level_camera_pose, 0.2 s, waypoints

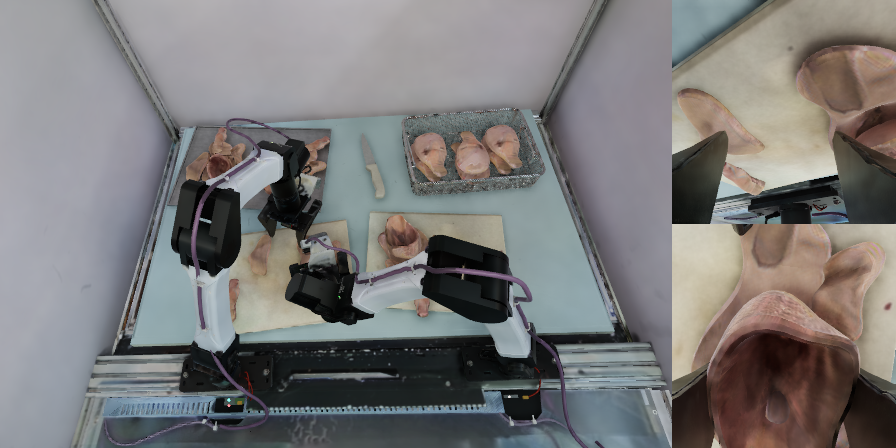R -95 904 411, -25 56 79, 96 4 28, 76. L -174 874 513, 2 100 -6, 90 -4 -43, 75. Camera 931, -5 85 53, 100 6 0
R476726353475556579596504528076 L456718378502600494590496457075

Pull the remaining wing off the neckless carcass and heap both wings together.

R476730349473562574595502532054 L472717379494599489584499445083
